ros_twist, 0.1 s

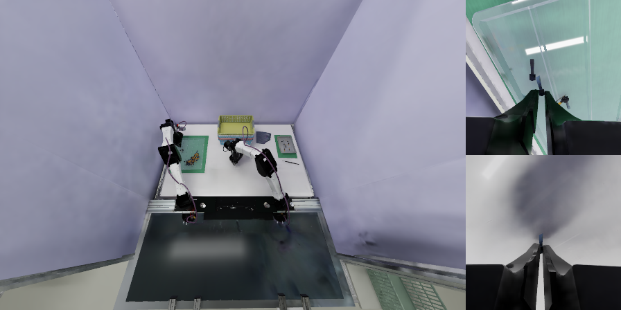R 314 -5 28, 11 -13 -99, -64 -77 3, 6. L 491 467 32, 22 -5 -97, -20 -98 0, 7. Camera -169 17 954, 52 -1 -85, -1 -100 1

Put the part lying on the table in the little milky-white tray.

right_twist: {linear: {x: 0.000, y: 0.000, z: 0.000}, angular: {x: 0.00, y: 0.00, z: 0.00}}
right_gripper: {position: 0.002}
left_twist: {linear: {x: -0.004, y: 0.004, z: 0.000}, angular: {x: 0.00, y: 0.00, z: 0.00}}
left_gripper: {position: 0.001}
